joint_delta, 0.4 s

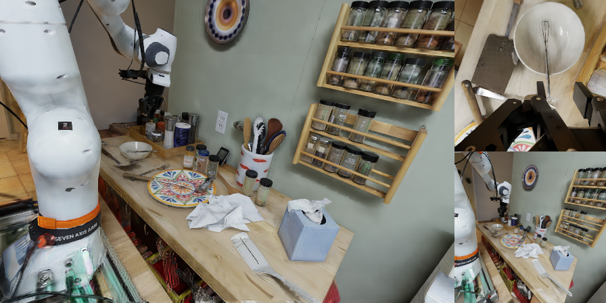R joints -9 -12 49 -131 25 126 87, 359 364 218, -8 19 -98, 89 45 2, 36. Camera -87 -508 507, 70 61 -38, 70 -69 18

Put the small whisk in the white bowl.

R505485488492529478470499
